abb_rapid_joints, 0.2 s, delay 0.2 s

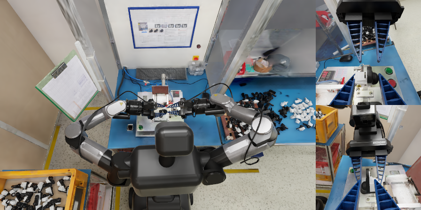R joints 18 -132 -21 -125 -27 -38 -35, 328 -49 297, 13 91 -38, 97 -3 26, 24. L joints -74 79 -60 -118 -26 -32 -8, 340 -20 267, 5 -95 -32, -97 3 -26, 38. Camera -161 46 1213, 50 -3 -87, -5 -100 0
T_ROB_R: MoveAbsJ [18.4,-131.5,-21.4,-124.8,-26.9,-38.2,-35.4], vmax, fine, tool0;
T_ROB_R: g_MoveTo 24.3;
T_ROB_L: MoveAbsJ [-73.6,79.3,-60.2,-118.0,-26.4,-32.0,-7.8], vmax, fine, tool0;
T_ROB_L: g_MoveTo 37.8;

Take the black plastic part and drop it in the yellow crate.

T_ROB_R: MoveAbsJ [11.4,-130.3,-17.0,-123.6,-23.9,-40.8,-30.4], vmax, fine, tool0;
T_ROB_R: g_MoveTo 25.1;
T_ROB_L: MoveAbsJ [-74.9,81.0,-58.9,-117.8,-25.2,-34.0,-9.0], vmax, fine, tool0;
T_ROB_L: g_MoveTo 0.0;
